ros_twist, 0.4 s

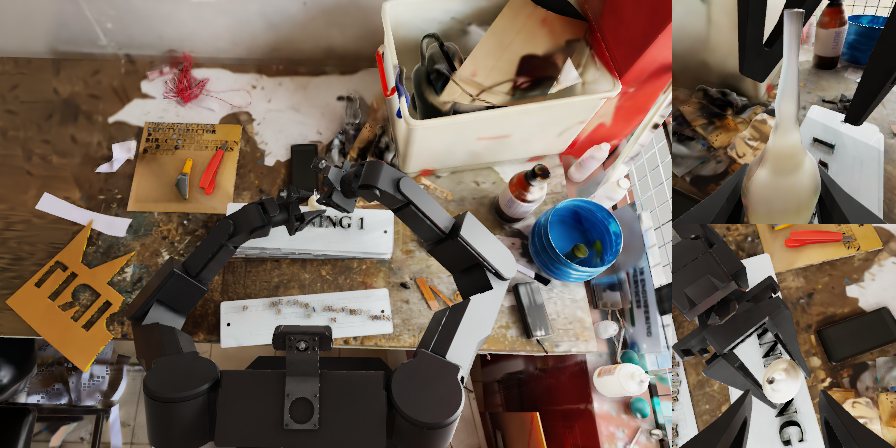R 463 -23 231, 17 63 -76, 96 -29 -3, 44. L 466 -8 160, 39 -88 -27, -92 -40 0, 43. Camera -7 -44 1234, 37 -1 -93, 1 -100 1

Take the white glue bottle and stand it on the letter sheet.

right_twist: {linear: {x: -0.092, y: -0.175, z: -0.037}, angular: {x: -0.38, y: 0.23, z: -0.47}}
right_gripper: {position: 0.045}
left_twist: {linear: {x: -0.037, y: 0.118, z: 0.029}, angular: {x: 0.00, y: -0.02, z: 0.04}}
left_gripper: {position: 0.000}
